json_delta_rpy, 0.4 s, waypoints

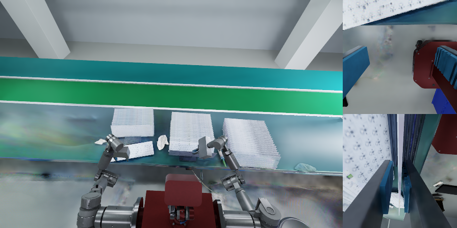R 470 -151 125, 12 49 -86, -99 2 -13, 10. L 378 389 148, 3 1 -100, 0 -100 -1, 74. Camera -73 44 1178, 66 0 -75, 3 -100 3

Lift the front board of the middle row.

{"right": {"position": {"x": -1.0, "y": 0.1, "z": 0.2}, "rotation": {"roll": 0.0, "pitch": 0.5, "yaw": 0.0}, "grip": 0.00}, "left": {"position": {"x": -1.0, "y": -1.7, "z": -1.1}, "rotation": {"roll": 0.0, "pitch": 0.1, "yaw": 0.0}}}
